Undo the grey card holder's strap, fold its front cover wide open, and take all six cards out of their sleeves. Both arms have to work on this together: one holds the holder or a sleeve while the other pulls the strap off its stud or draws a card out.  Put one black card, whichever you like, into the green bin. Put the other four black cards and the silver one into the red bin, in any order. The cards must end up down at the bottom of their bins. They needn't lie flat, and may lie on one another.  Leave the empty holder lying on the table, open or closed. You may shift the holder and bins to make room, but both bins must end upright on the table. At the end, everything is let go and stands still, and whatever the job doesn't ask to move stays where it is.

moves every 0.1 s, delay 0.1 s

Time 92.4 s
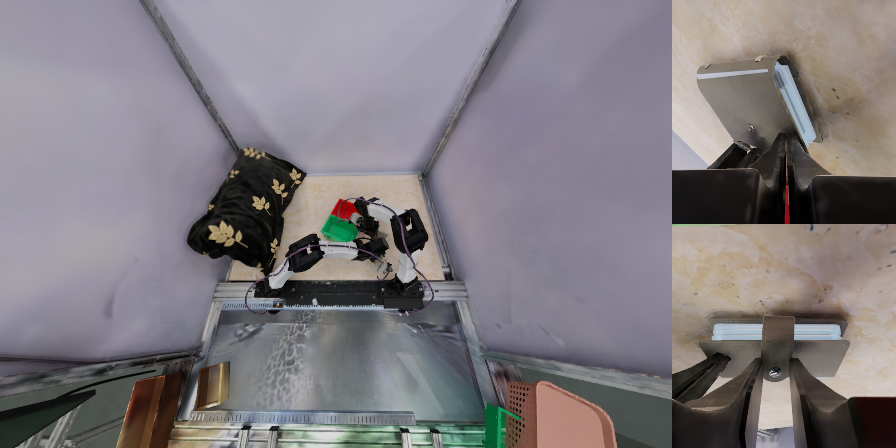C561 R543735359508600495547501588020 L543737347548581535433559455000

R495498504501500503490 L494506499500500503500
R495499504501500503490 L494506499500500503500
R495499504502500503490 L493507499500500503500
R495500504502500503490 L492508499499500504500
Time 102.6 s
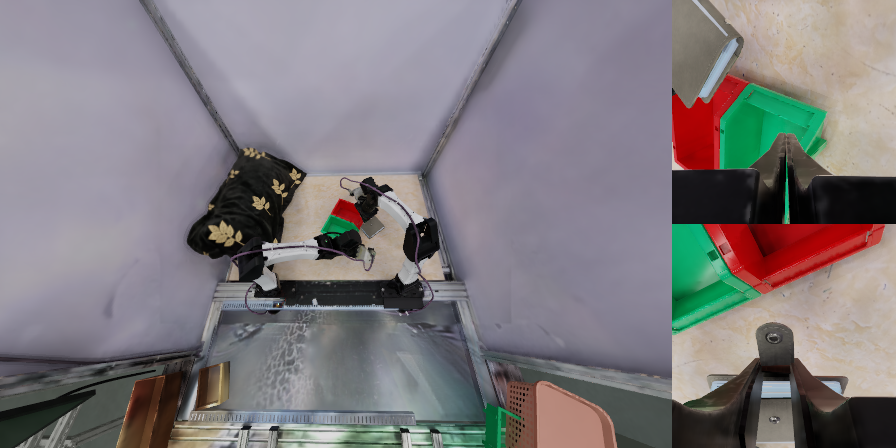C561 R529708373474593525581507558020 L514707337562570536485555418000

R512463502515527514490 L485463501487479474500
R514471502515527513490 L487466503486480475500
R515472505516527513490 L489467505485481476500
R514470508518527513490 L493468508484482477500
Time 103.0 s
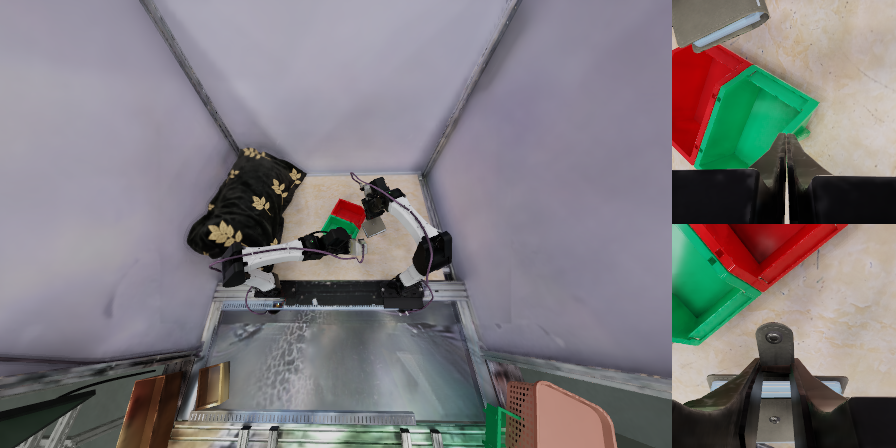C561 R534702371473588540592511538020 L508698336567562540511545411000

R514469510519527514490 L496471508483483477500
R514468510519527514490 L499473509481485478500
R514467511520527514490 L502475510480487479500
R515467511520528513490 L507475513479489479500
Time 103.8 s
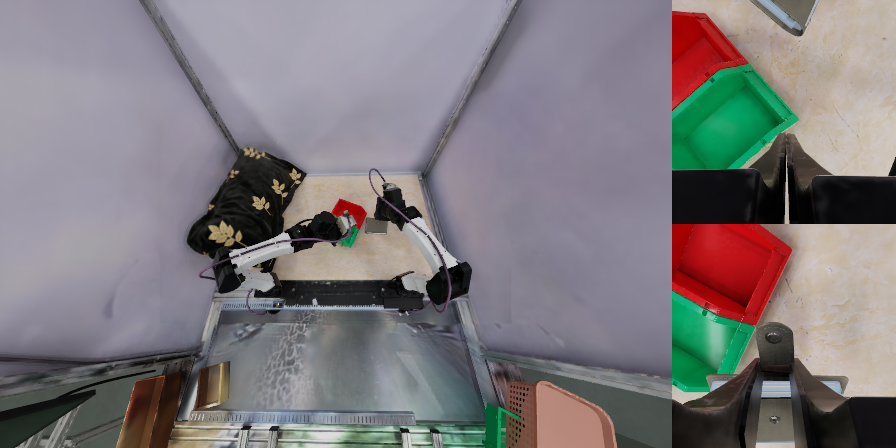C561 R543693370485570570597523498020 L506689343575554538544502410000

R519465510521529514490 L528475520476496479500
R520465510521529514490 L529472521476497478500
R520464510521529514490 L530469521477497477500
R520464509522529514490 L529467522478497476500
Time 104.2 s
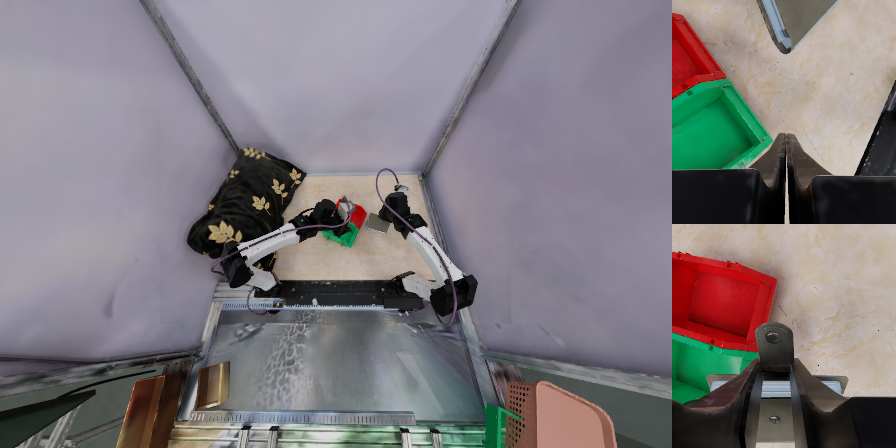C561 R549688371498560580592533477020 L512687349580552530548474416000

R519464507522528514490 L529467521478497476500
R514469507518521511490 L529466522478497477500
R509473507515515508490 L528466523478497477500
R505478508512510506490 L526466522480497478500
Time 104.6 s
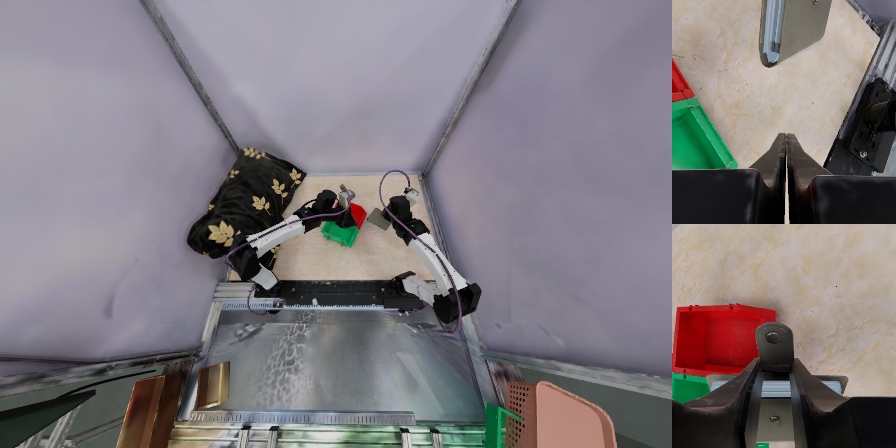C561 R553684372511552585583542464020 L518684355586545523547448428000

R502481506510506505490 L523468520482497479500
R501483506509505504490 L520469518486498481500
R500483505509504504490 L515471514491499485500
R500485504508503503490 L513472514494499486500
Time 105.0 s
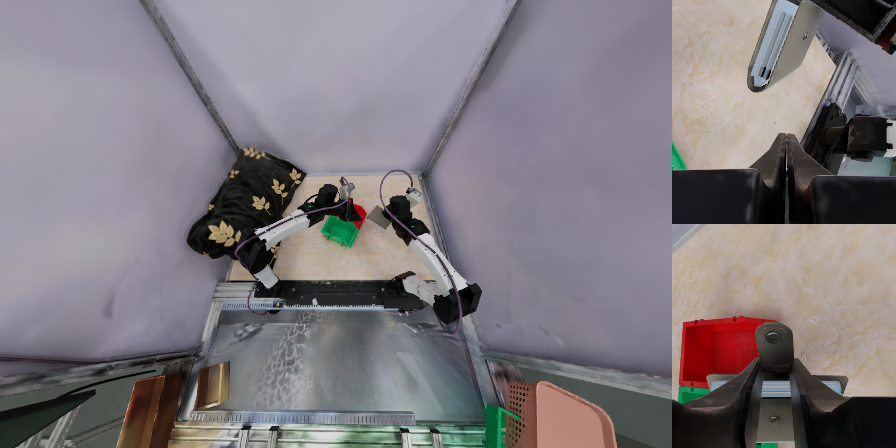C561 R553682372513549586581545462020 L523681358590538519542430442000

R500488503506502503490 L511473514495499487500
R501492502503501502490 L511475515496499488500
R500498501 L511477516496499488500
L510477516496499489500
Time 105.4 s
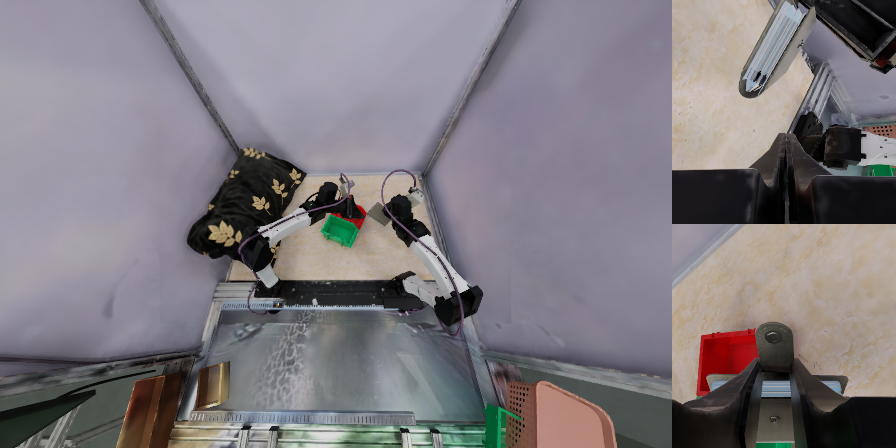C561 R553679373514544589579549463020 L525679360592534518539424448000

L510477516496499489500
L508477514499499490500
L505479512501500491500
L504480509503500493500
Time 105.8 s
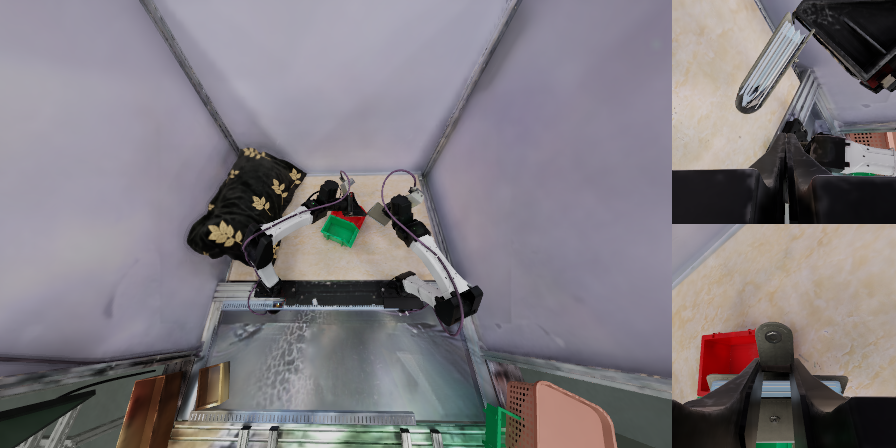C561 R553679373514544589579549463020 L527678362593531518536419454000

L503482509503500494500
L503483509504500494500
L503483509504500494500
L502485508504500495500
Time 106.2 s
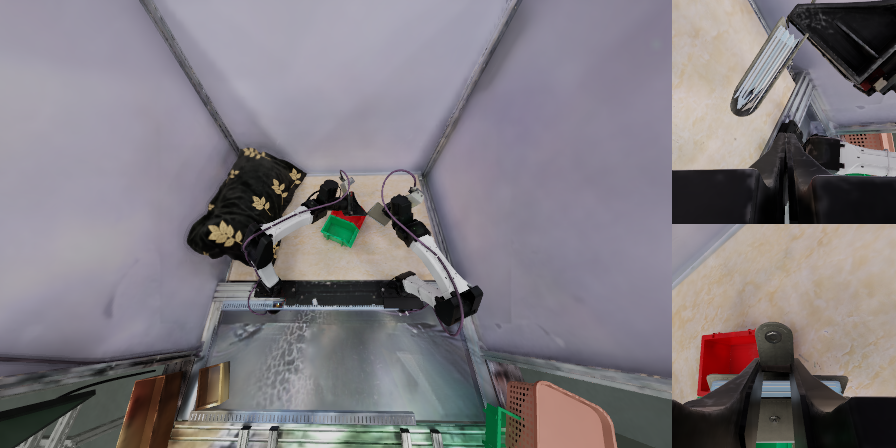C561 R553679373514544589579549463020 L527676362594529518534418453000

L502490506503500496500
L501495503
hold
L500502500
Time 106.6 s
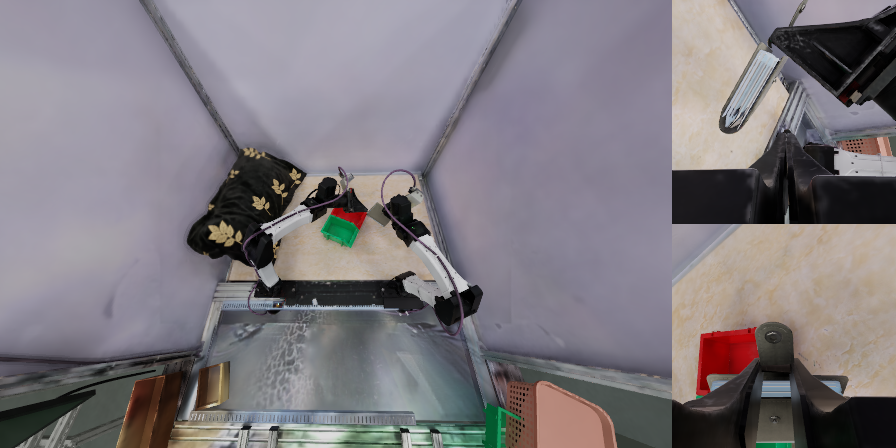C561 R553679373513545588579549463020 L527673364595525518531418451000

L500502500
R500498500
R500498501
R500497501
R500497501
R500497500
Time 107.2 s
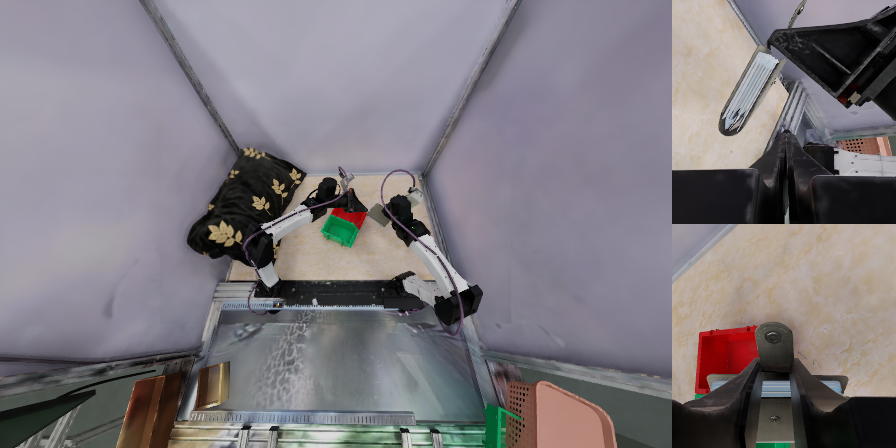C561 R553679373513545588579549463020 L527673364595525518531418451000

hold
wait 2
L506506497
L513510494
R500498498503501499490 L519514490502501500500
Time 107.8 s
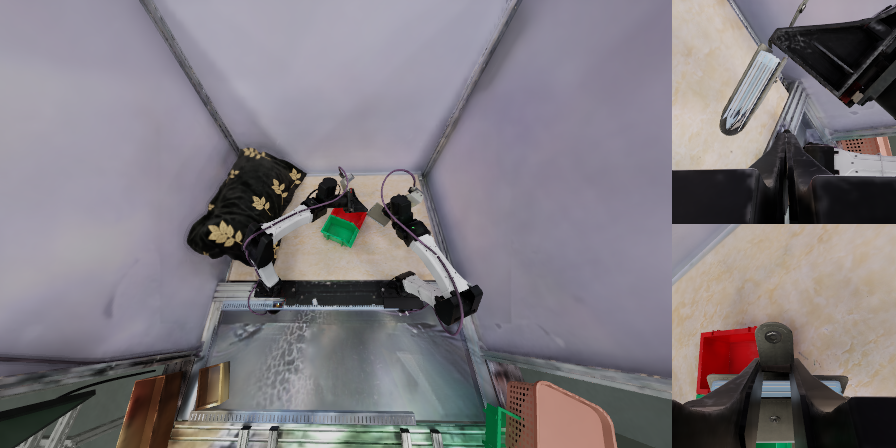C561 R553679373513545588579549463020 L528674364595525519531418451000

R500497496505503498490 L522517488504502499500
R501496494507504497490 L523516485506503498500
R502497493507505497490 L519516487507503498500
R504500495506506497490 L515516490506502498500
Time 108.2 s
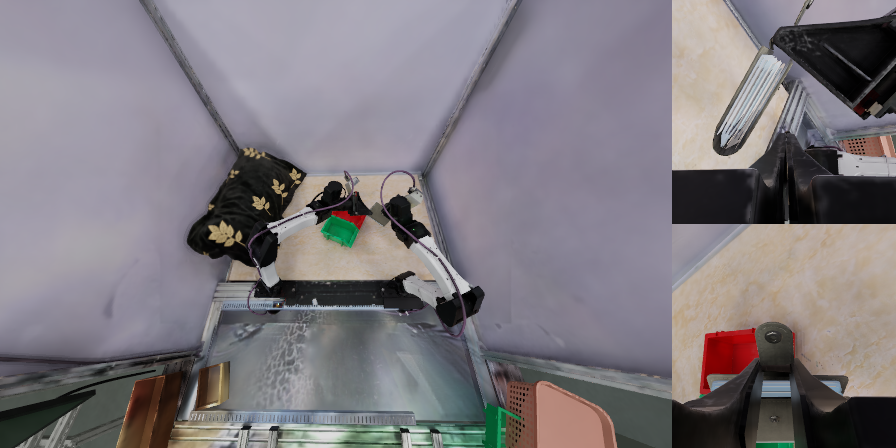C561 R552677372513541590580549466020 L534677361596523516528419448000

R505502498504506497490 L510513493505501499500
R504503497505506497490 L505510494507502498500
R504503495506506497490 L502508494508503498500
R503503494507506496490 L500508494509504498500
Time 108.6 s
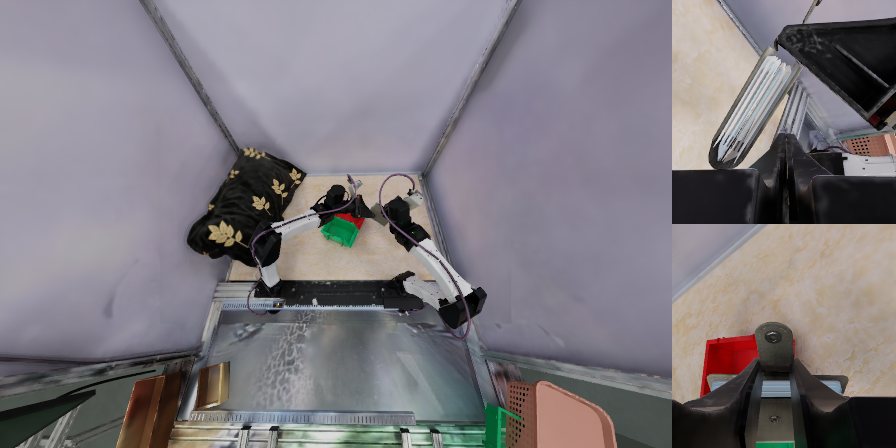C561 R552676370517537591580548465020 L536679360597520516526421445000

R504500494508507496490 L499507493510505497500
R503498497509507496490 L498506494510505496500
R503498499509507495490 L497506494510504496500
R503498500508506494490 L497504495510504495500
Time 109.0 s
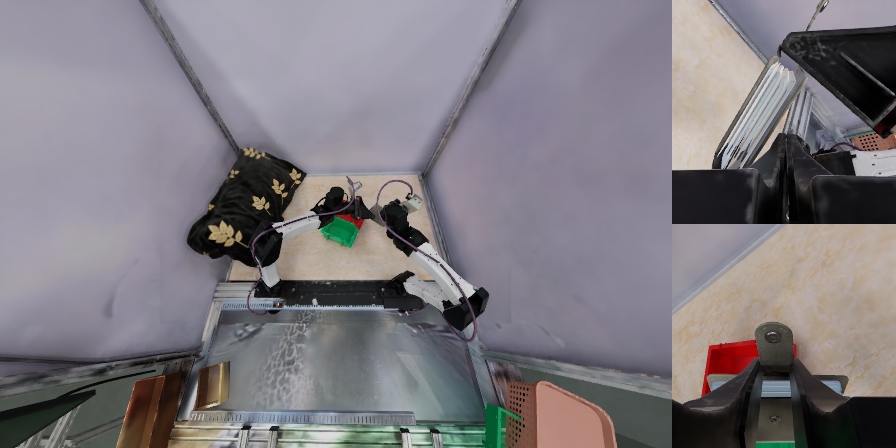C561 R551675369520530593580549467020 L536680359598517514522424439000

R502497501508505493490 L497503496510503495500
R503499501506505495490 L497502497508503496500
R504501500504504496490 L497501498506502497500
R505503500502504497490 L497502498504501499500
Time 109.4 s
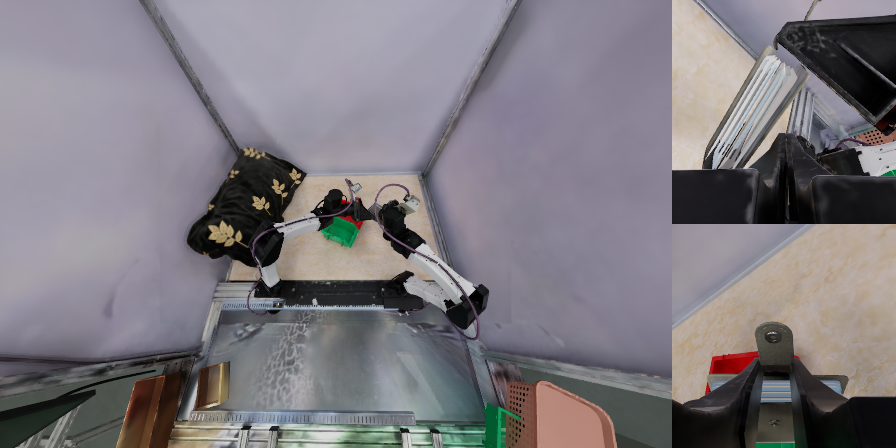C561 R550673369523523594581548468020 L536680359598512513517427434000

R505506499501503497490 L497504498503501500500
R504507499500502497490 L497506497
R503508499 L497506497
R502507499 L497505498
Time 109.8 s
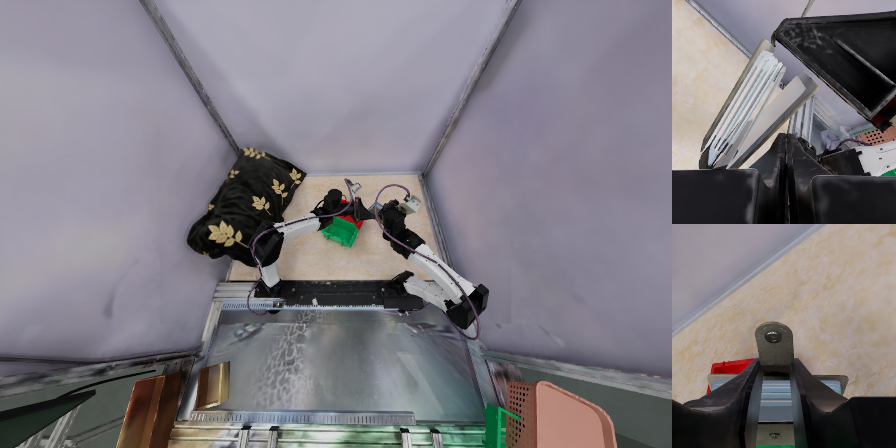C561 R551674370525522594582547467020 L536680359599512512517428433000

R501503499 L498502499
L499498499
L499497500
L499497500
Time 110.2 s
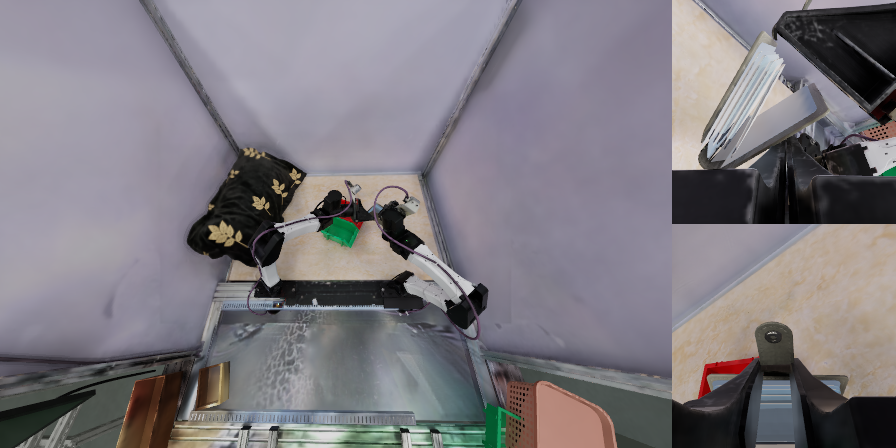C561 R552674369526522594582546466020 L535681358599512512517428432000

L499497500
L500497500
L500497500
L499497500
L499497500
L500497500
R502504500497499503490 L501498498497499502500
R504507500494499505490 L503498496494499504500
R505509502490497507490 L504498497490497506500
R505508504488495508490 L505496498488495507500
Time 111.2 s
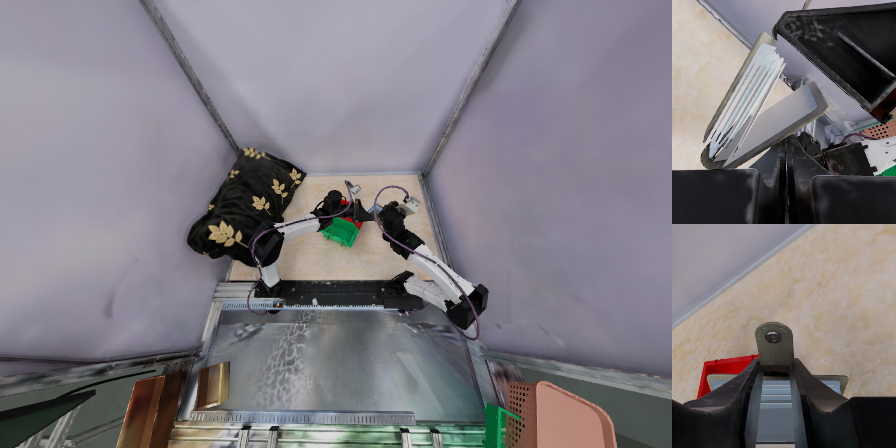C561 R553677369525526593582546465020 L535683358598515512519427434000

R501504508488493509490 L506493501486493506500
R496504511487491509490 L505494501485492506500
R492506512486489509490 L506495500485492507500
R492507511486489509490 L506496500485492507500
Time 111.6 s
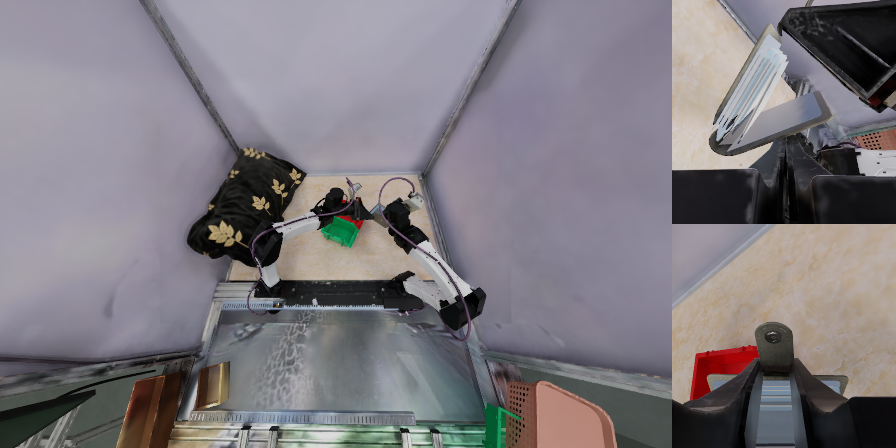C561 R555678372521538590580546462020 L535682360596521517527422444000

R491506510487489509490 L507496500485491507500
R491506510487489509490 L506498501484491507500
R491505510487489509490 L506500501484491507500
R492505511487489509490 L506501501484491507500
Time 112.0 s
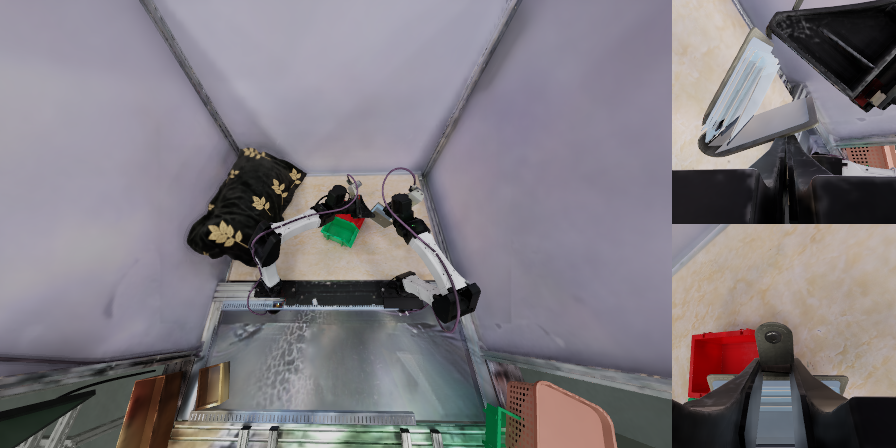C561 R555682376511551586579547462020 L536679361594528521534417455000

R492505510487489508490 L507504501483491507500
R491505509487488508490 L507507501483491508500
R491502505491490506490 L507510500486494507500
R493499501495493504490 L506513499489496506500
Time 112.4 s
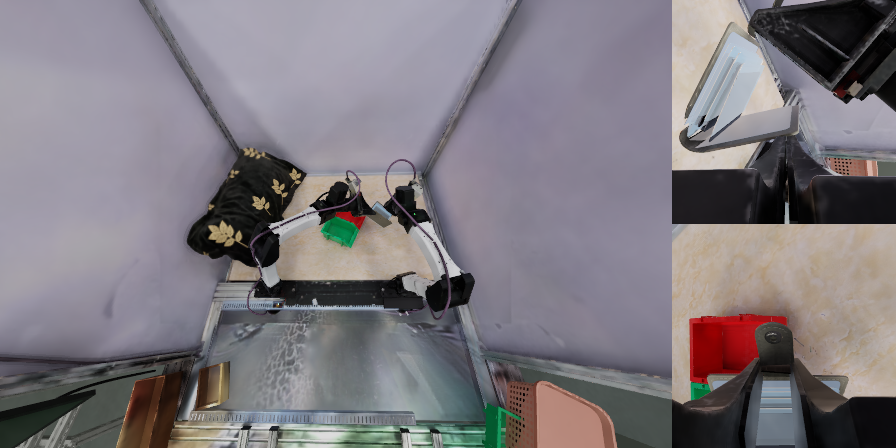C561 R554685379502561579579547461020 L536676362591532525539414467000

R494496498498495503490 L504519494493498505500
R496493499499497502490 L501520490496500503500
R497492500500497502490 L499521486499502502500
R498492501 L497518483501503501500
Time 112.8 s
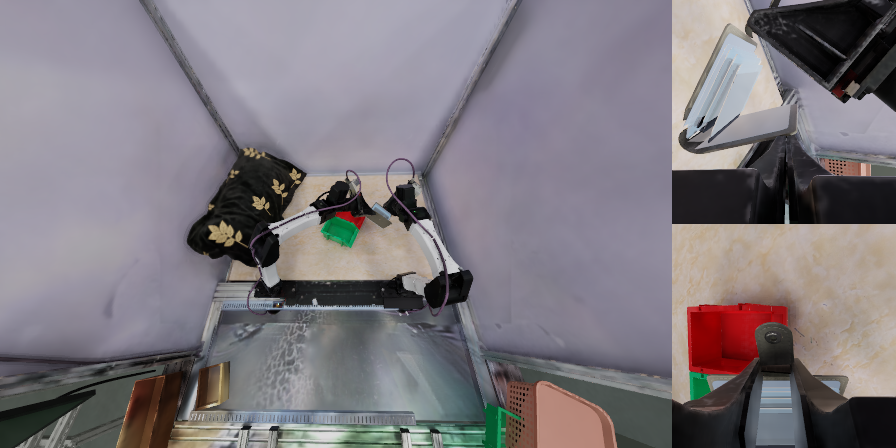C561 R553685378499563577580547462020 L535681361590537524543414471000

R499492502 L494504484504501498500
R499496502 L492491485508501495500
R500499501 L486485489509497494500
R501502500 L483484494509495494500
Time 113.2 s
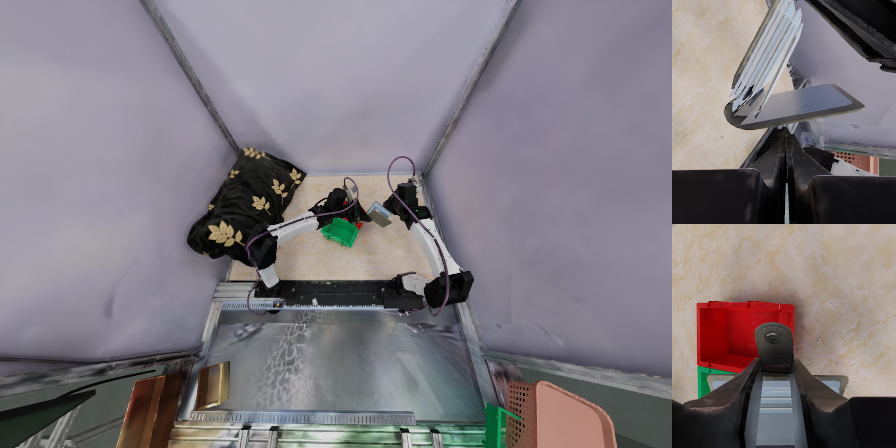C561 R552683379496562578580549465020 L531684357590536524542415469000

R501502500 L480487498508492494514
L480489502507491494505
L487493503505492496500
L489496508504491496500
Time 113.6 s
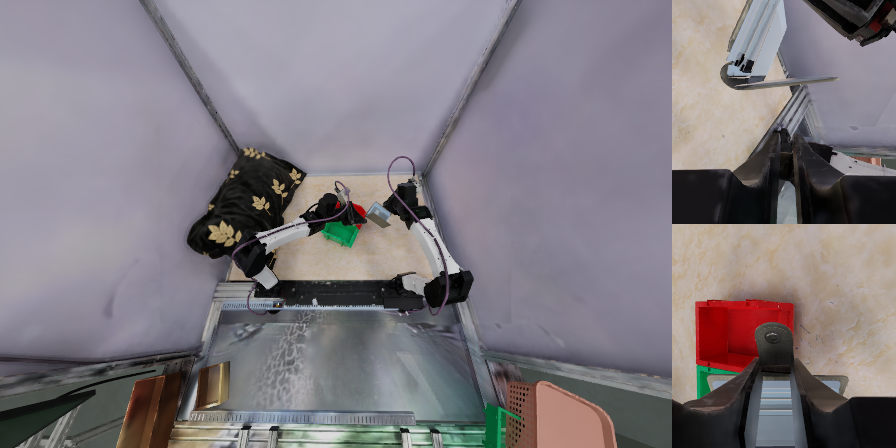C561 R552683378496563578580549464020 L524681354590530531540415466001

L490498511504489496507
L489502511502489496507
L492502512502488496513
L495499513502489496510
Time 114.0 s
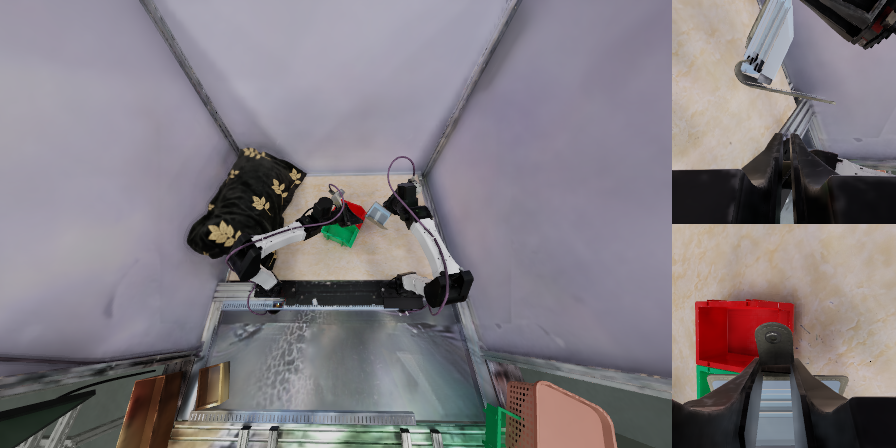C561 R552683378496563578580549464020 L521682355588528539541415467007

L496500513502489496508
L496501512501489496500
L496501511501489496500
L498499509501491496500
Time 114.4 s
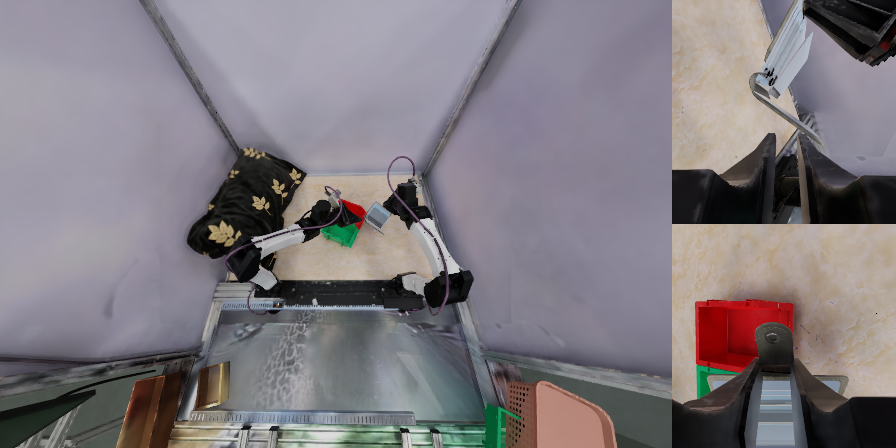C561 R552683378496563578580549464020 L519684358585526547543415469014

L500497506501494497500
L501496504500496497500
L502497502500497498500
L502498501500498498500
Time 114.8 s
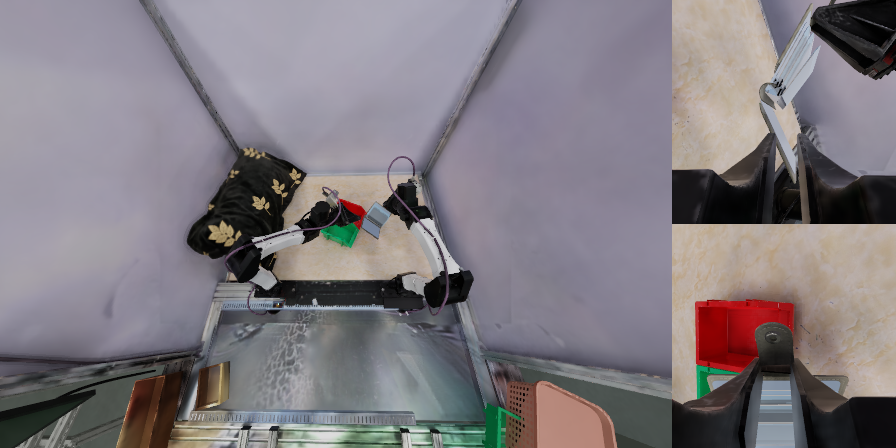C561 R552683378496563578580549464020 L519683360583524550543415470014

L502498500
hold
hold
hold
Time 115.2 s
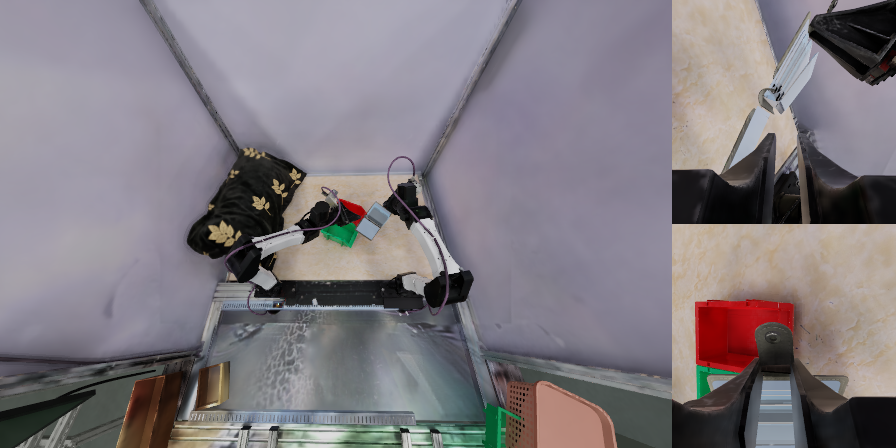C561 R552683379497563578580549464020 L519683361582522552542414470014

L501501498
L501502498
L501501498
hold
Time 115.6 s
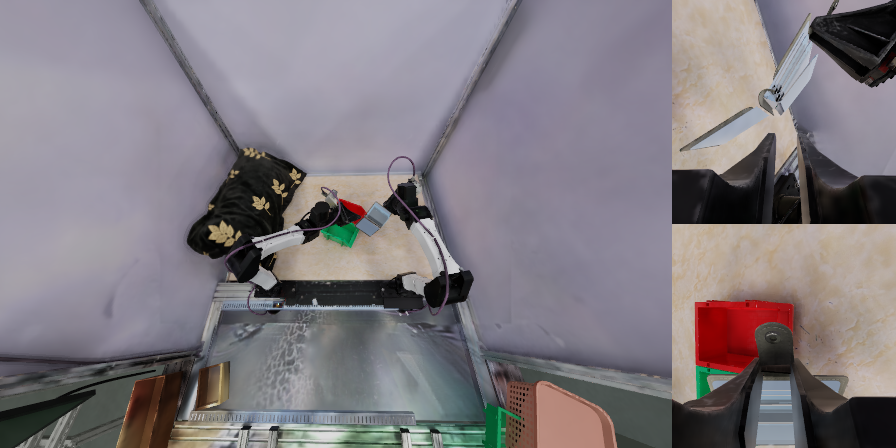C561 R553683379497563578580549464020 L519683361582522552542414471014

hold
hold
hold
L509510493503497498500
L518521487505494496500
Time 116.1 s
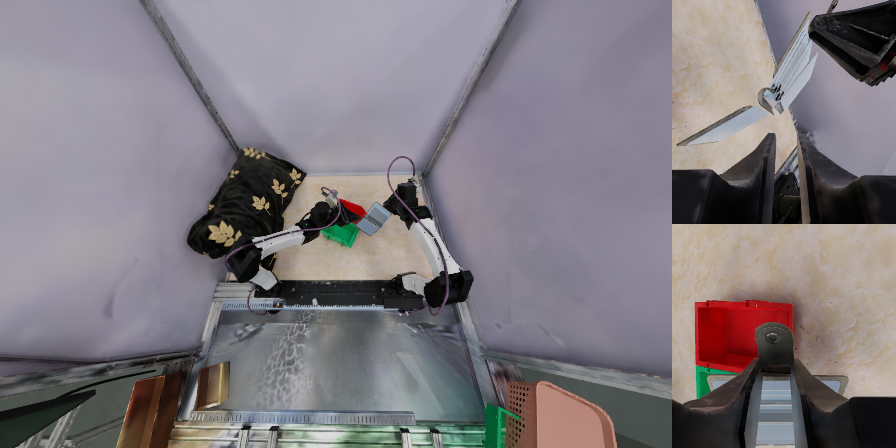C561 R553683379497563578580549464020 L519683361582522553542414470014

L517521488505494497500
L520521496504494497500
L519516506504493497500
L518515508504493497500
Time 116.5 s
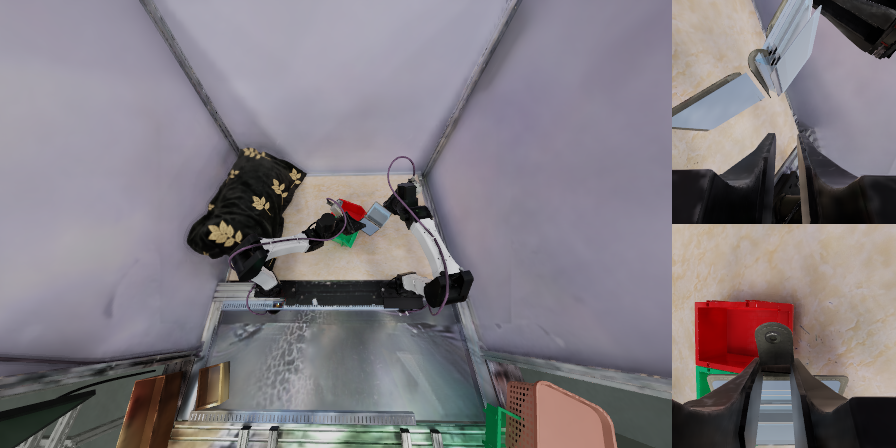C561 R553683379497563578580549464020 L525689355581517555541415467014

L519516505502495498500
L517513504501496499500
L515510507500496499500
L513507508500497499500
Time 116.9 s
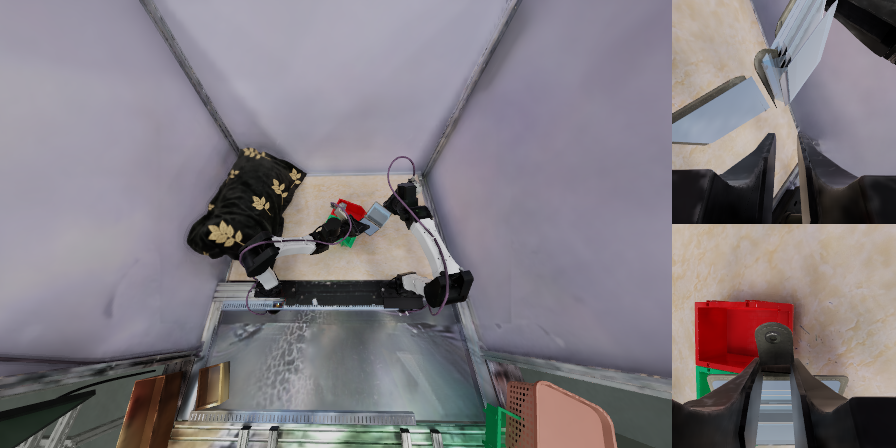C561 R553683379497563578580549464020 L530694354580517558541415467014

L513502510
L513498511
L512496510
L511497511
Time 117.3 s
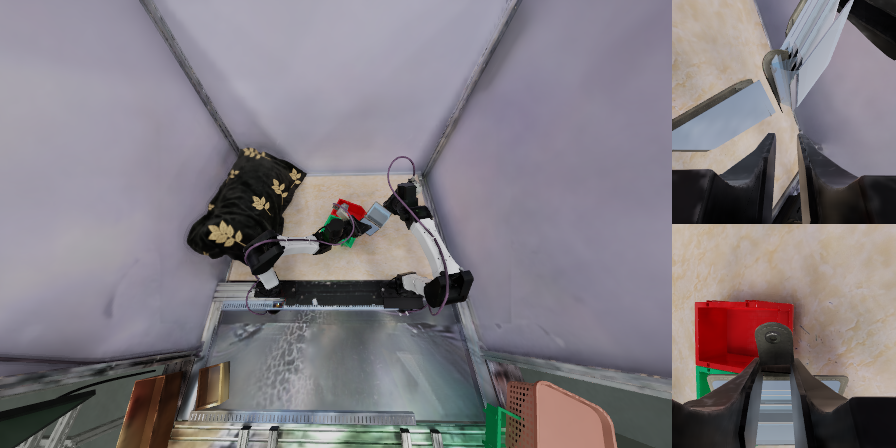C561 R553683379497563578580549464020 L532694355579516559541415467014

L511499511
L509500510
L507501509
L505502508
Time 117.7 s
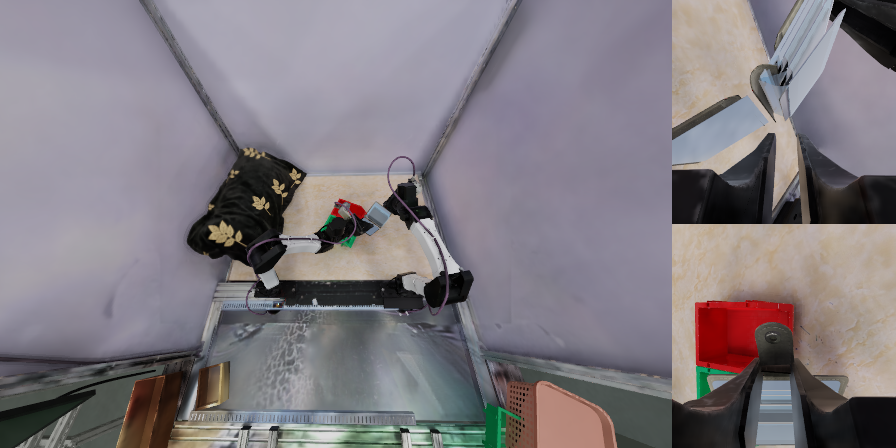C561 R553683379497563578580549464020 L534694356580515559541415467014

L504502507
L505502507
L504502507
L504502507
L502501504
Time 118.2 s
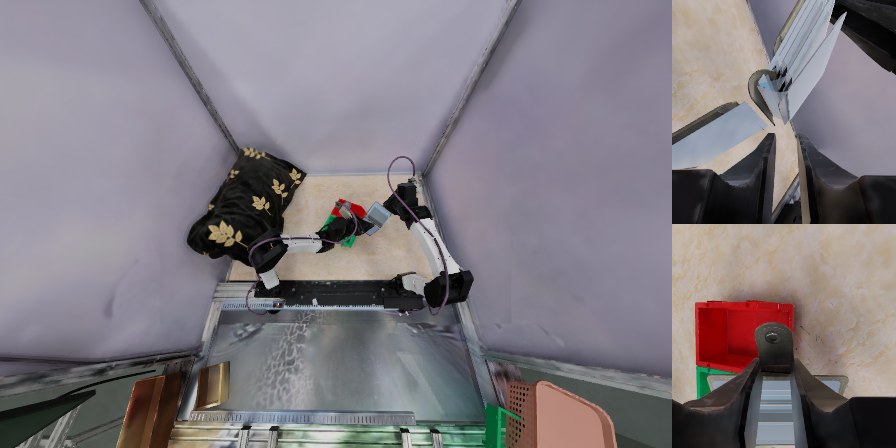C561 R553683379497563578580549464020 L535694357580515559541415467014

hold
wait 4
L500501501
L501500503
L502500504
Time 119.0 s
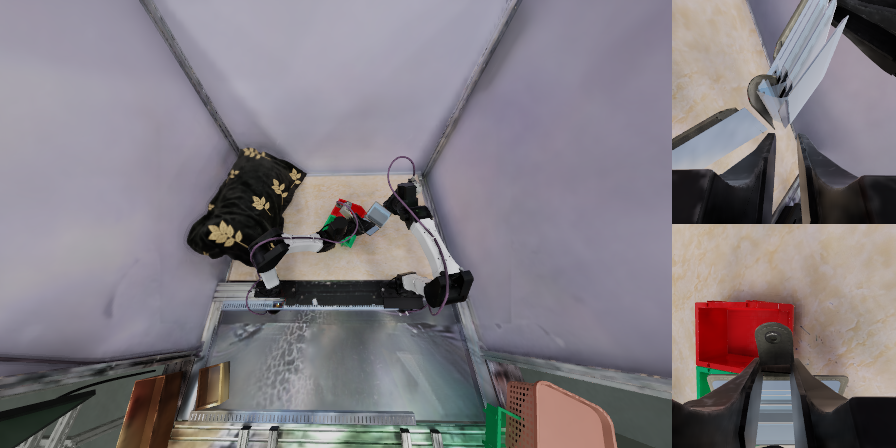C561 R553683379497563578580549464020 L536694358579515559540415467014

L502500504
L501502503
L499504502
L499505502
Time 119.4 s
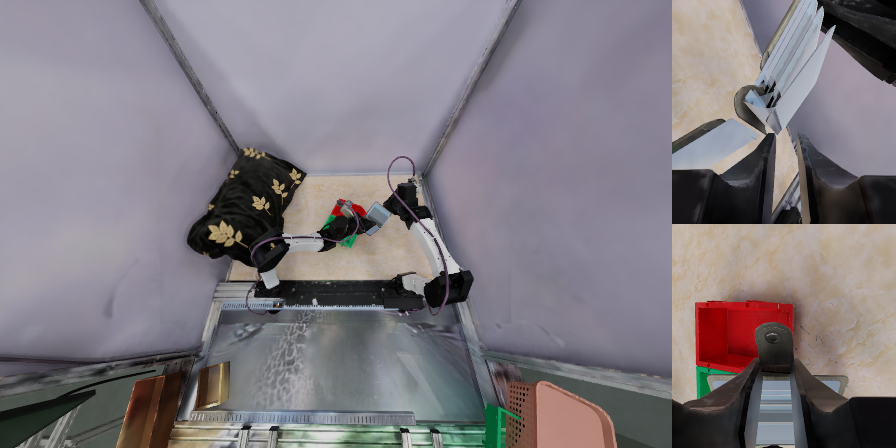C561 R553683379497563578580549464020 L537692358580513559539414467014

L498506502
L498506502
L498506502
L499505501
L500503500
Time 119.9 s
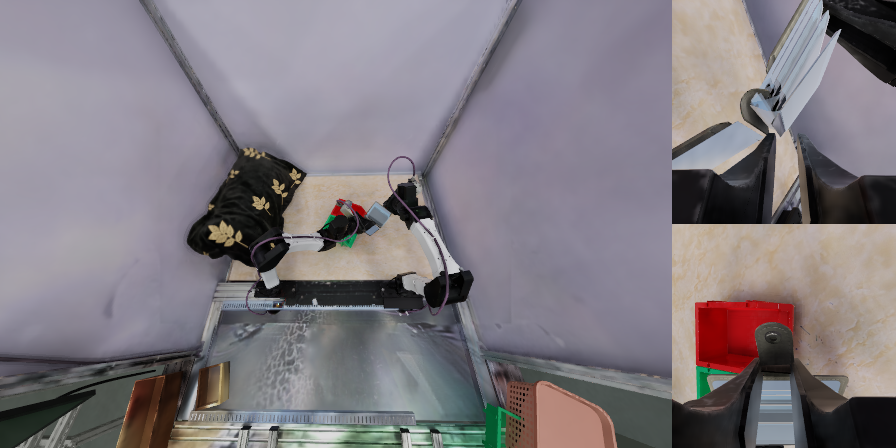C561 R553683379497563578580549464020 L536693359579515559540415468014

L500502499
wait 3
L501498499
L502497500
L503496501
L504495501
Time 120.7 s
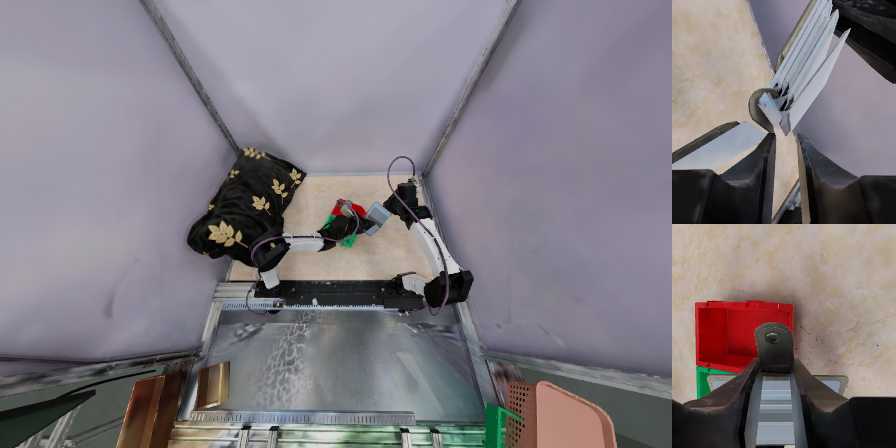C561 R553683379497563578580549464020 L536693359579515559541415468014

L504496502
L504498502
L503498502
L502498501
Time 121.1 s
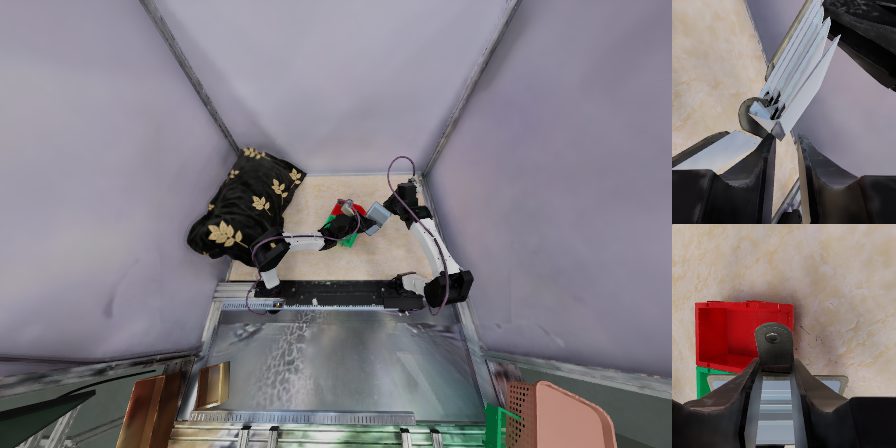C561 R553683379497563578580549464020 L537693360579516559541415468014

L501498500
L501498500
L501498500
L501498500
L501498500
L500498500
L500498500
L500498500
hold
L500498500
L500498500
L500499500501500500495
L499500501501500499495
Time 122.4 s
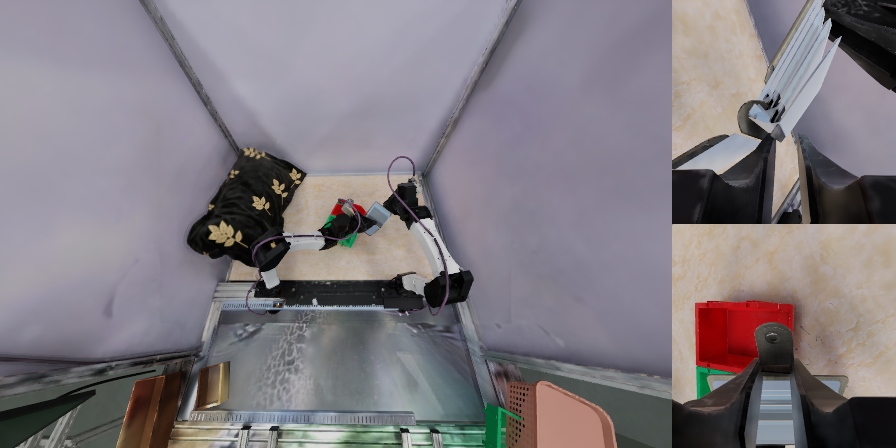C561 R553683379497563578580549464020 L538693360579516559541415468014

L499501501501500499494
L498502501501500499495
L499502500501500499495
L499501499501500499495
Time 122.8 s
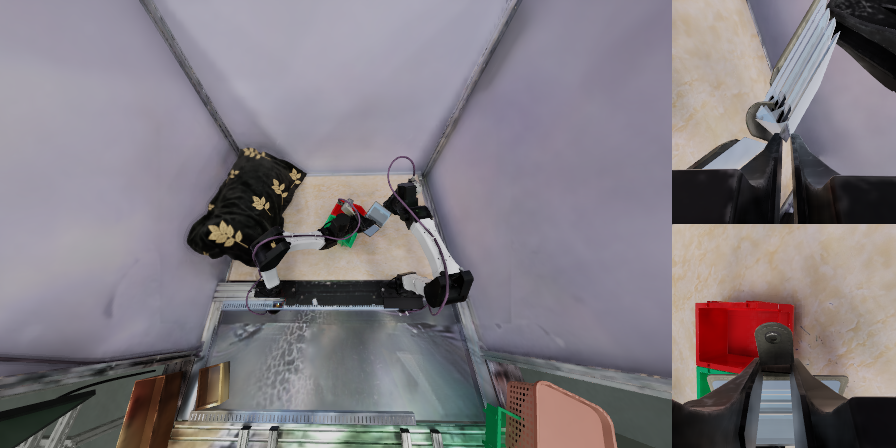C561 R553683379497562578580549464020 L537693361579516559542415468002

hold
hold
hold
L499501499501500499506
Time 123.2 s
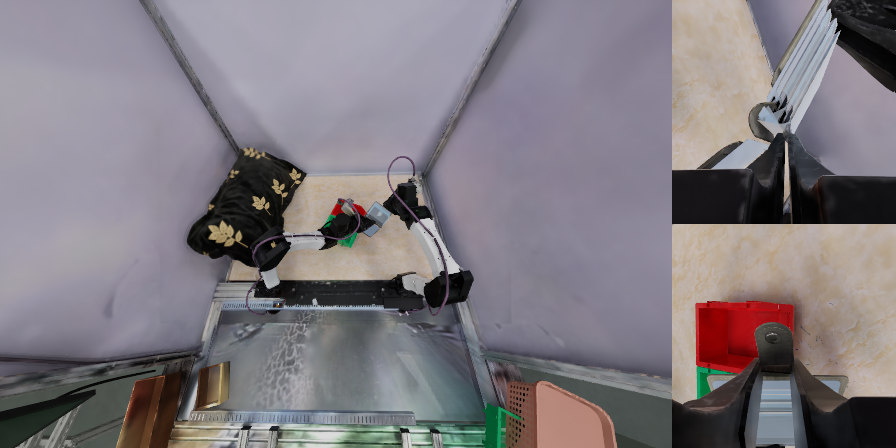C561 R553683379497562578580549464020 L537693361579516559542415468002

hold
hold
L499501499
hold
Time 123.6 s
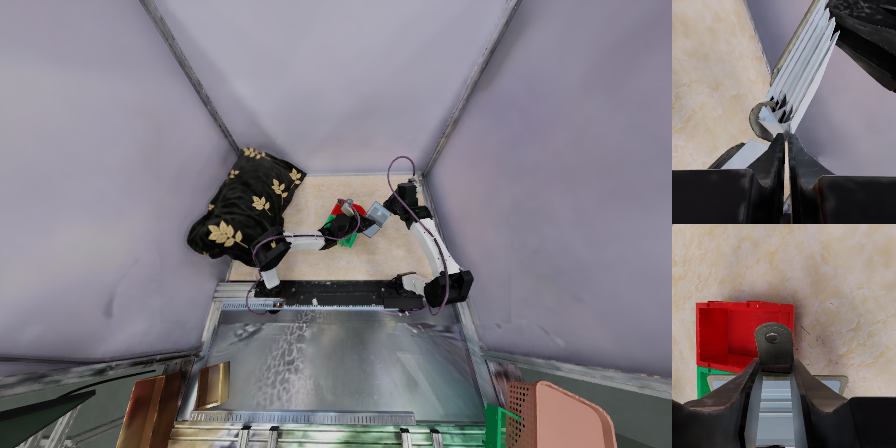C561 R552683379497562578580549464020 L537693360579515559540414468002

hold
hold
L498503498
L497504497
